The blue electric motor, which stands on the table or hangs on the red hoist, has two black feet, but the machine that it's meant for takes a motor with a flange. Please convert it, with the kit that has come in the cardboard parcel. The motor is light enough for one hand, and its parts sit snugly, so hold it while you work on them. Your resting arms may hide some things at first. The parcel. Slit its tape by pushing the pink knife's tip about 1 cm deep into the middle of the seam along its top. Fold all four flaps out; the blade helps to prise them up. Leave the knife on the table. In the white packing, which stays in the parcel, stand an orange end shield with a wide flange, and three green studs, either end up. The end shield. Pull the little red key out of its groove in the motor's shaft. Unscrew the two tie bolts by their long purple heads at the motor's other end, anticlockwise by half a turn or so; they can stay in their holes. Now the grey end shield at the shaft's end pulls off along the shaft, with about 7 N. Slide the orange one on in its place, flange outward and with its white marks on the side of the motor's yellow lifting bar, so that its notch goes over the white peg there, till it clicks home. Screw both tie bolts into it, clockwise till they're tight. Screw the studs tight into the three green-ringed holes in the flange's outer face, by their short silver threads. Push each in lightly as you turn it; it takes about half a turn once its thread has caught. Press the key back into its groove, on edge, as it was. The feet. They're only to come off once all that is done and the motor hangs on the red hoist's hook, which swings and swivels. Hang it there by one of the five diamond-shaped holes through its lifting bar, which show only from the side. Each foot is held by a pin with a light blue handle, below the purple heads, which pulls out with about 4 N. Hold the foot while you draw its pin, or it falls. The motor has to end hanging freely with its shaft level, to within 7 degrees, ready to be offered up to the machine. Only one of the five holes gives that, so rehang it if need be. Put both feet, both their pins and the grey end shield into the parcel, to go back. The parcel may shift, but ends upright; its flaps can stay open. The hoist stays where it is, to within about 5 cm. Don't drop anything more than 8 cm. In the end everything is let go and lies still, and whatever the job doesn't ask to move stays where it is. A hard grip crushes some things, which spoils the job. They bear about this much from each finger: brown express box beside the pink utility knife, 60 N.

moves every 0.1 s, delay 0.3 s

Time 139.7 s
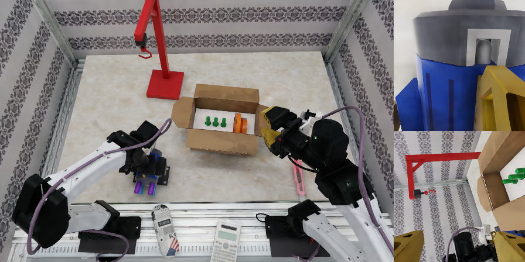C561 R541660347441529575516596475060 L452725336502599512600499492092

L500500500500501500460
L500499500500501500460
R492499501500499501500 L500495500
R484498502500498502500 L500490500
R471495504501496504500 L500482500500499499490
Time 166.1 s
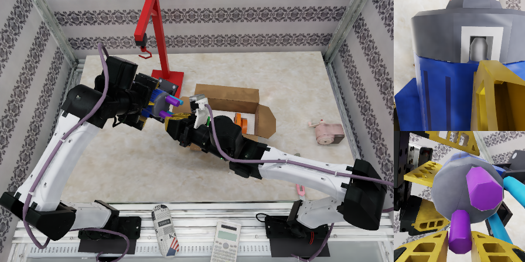C561 R477662352418511556554547570017 L464662364530577556535437569086

R500501499570492451490
R499501499570491451490
R499501499570491451490
R499501499570491451490
R499501499570492452490
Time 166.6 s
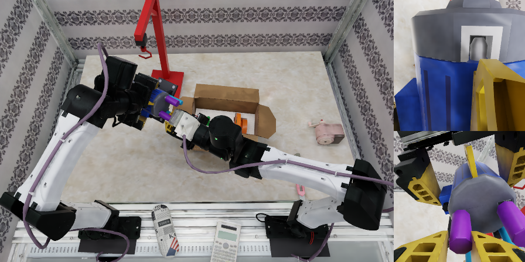C561 R477662352418511556544451575017 L464662364530577556535437569086

R500501499569492452490
R500502499569492452490
R499502499550494465490
R499502498531496478490
R499502498516498488490
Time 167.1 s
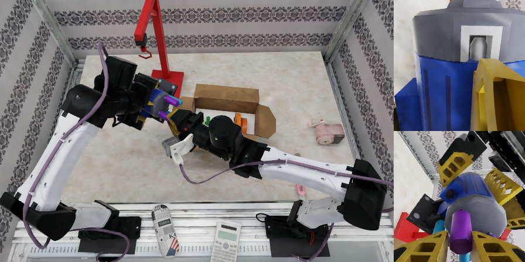C561 R477661352418511556492401509017 L464662364530577556536437569086

R499502499508499494490
R499502499504499496514
R499502499502500498511
R500502499501500499509
hold
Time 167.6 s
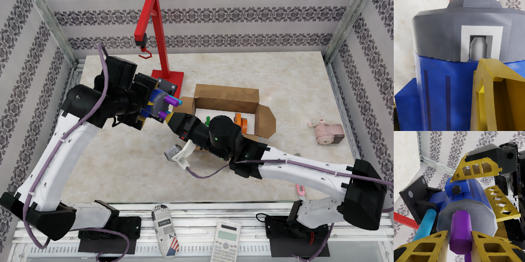C561 R477661352418511556470408475018 L464662364530577556536437569086

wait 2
R506500496
R512499492
R524497484499500501507
R536494477499501501507
R533492478499501501505
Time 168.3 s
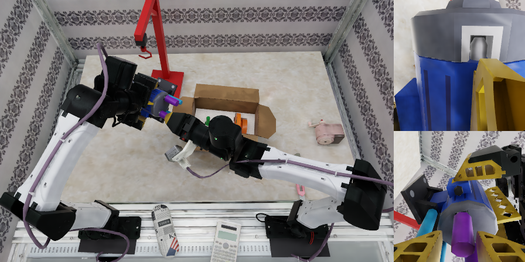C561 R477662351418512556468409473028 L464662364530577556534437569086

R531493478499501501506
R529501481498501500506
R529508481498501498500
R522506486498501498500
R519504488 L501499501507501497490
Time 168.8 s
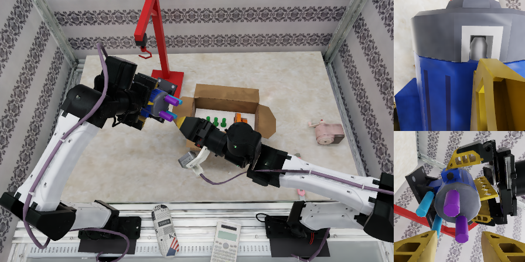C561 R487658345418509556470409472038 L464662364530577556534437569086

R517506490498502499500 L501499501512501494490
R516507491498502499500 L500498501513501494490
R512506493479504512500 L501494502516501492490
R508505496460506525500 L504490507520501490490
R506506497444507536500 L505490509524501488490
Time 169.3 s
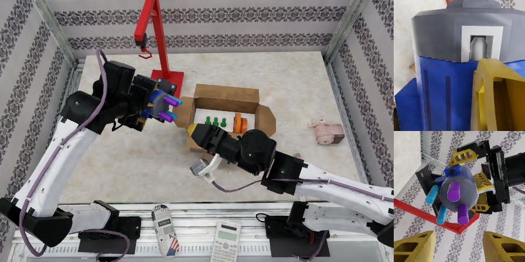C561 R494657340418510556470409472039 L463663364532574560533432566086

R505505498436508542500 L506488509525501487490
R505504498451507532500 L507483511527500486490
R505503498468505521500 L508478512529500485490
R505503498483503511500 L507474513534510506490
R505502498491502507500 L507471512537519527490
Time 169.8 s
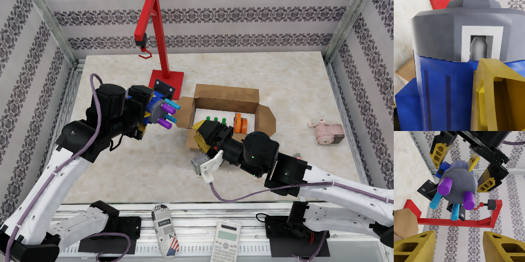C561 R495658339418512556499402518039 L462666362538558572526419552086

R505502498494502504500 L507469512541525545490
R505502498496501503500 L506472510544528554490
R504501498498501502500 L505477508544529560490
R503501498 L504480507544530563490
L504481507544530564490
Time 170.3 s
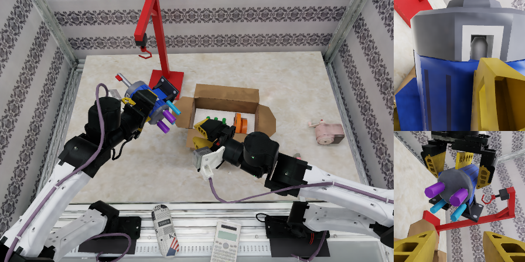C561 R495658339418512556512408537039 L463666363542543580551416519086

L504481507544530564490
L504481507544530564490
L504481507544529564490
L504481507544529564490
L504481507544529564490
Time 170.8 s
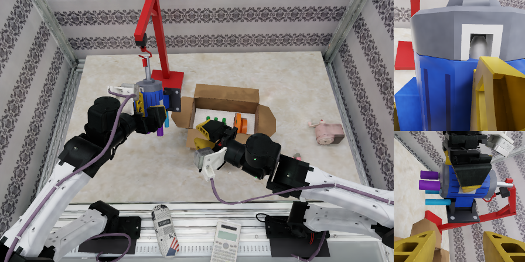C561 R496659339418512556514409539039 L463666363543542580590478463086

R500500501501502499500 L504481506544529564490
R499500502501504499500 L504482507543529563490
R499501506502510498500 L504482507543529563490
R498501510502515496500 L503482506543529563490
R498501510502513497500 L503483506533521544490
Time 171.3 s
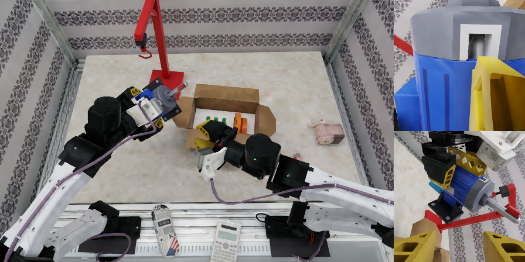C561 R496659338419512557514409538039 L463666364543542580551562440086

R498499514502515497500 L503483507523512526490
R500492515503517498500 L503483507515505511490
R498490512503514499500 L503483507511502503490
R499488511503512500500 L503483506509501499490
R500488511503511500500 L503483506508500497490
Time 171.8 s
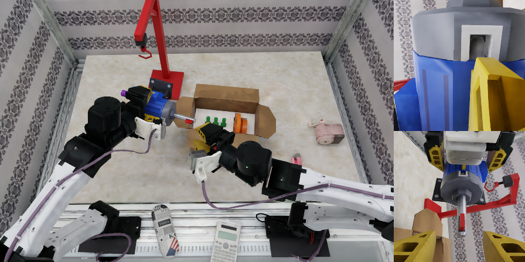C561 R496662339426515566513408536039 L462665364543542580487591459086

R499487508502508501500 L503485506506500496490
R497487506502505502500 L502488504505499496490
R497487505501503502500 L502492503503499497490
R496488504 L501494502502499498490
R495488503 L501495502
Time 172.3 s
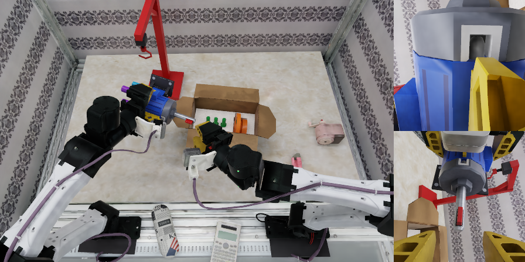C561 R496663342437516576515406532039 L463663365544538581482593467086

R496491502 L500496503
R498496501 L500495503
L500495502
L500495502
L501495502
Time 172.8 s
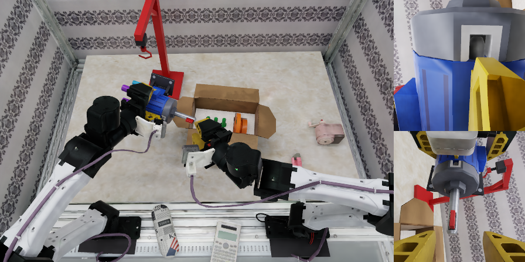C561 R495660343438514577517406531039 L463662365544537582482593468086

L501495502
L501495502
L501495502
R499501501 L501495502
R499502501 L501495502
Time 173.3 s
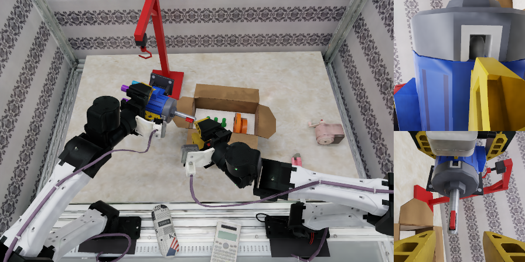C561 R495660343438514577517406531039 L463662365544537582483593467086

R498504503499499501500 L501495502
R498505504499499502500 L501495502
R498506504499499503500 L501495502
R497506503499499504500 L501495502
R496506505499499504500 L501495502
R496507506499499503500 L501495502
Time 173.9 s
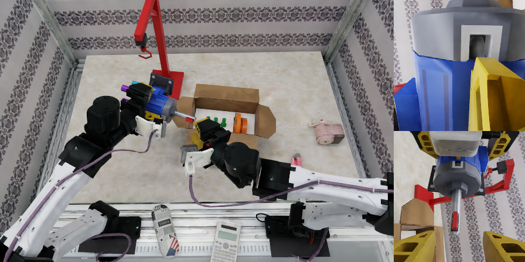C561 R495660343438515577516406531039 L463662365544537582483593467086

R493509510 L501495502
R491509512 L501495502
R491507510 L501495501
R492503509499498503500 L501495501
R492498507500497504500 L501495501
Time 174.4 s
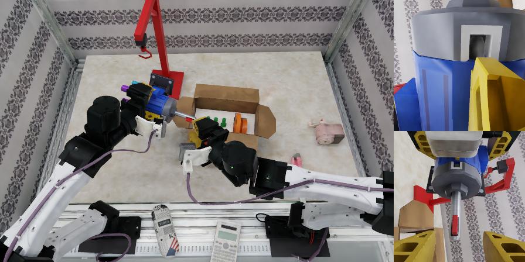C561 R493661345439514578518407531039 L463662365544537582483593467086

R492496508500498504500 L501495501
R492495508500498504500 L501494501
R492493508501497505500 L501494501
R492493508501497505500 L501495501
R493493506501497505500 L501494501
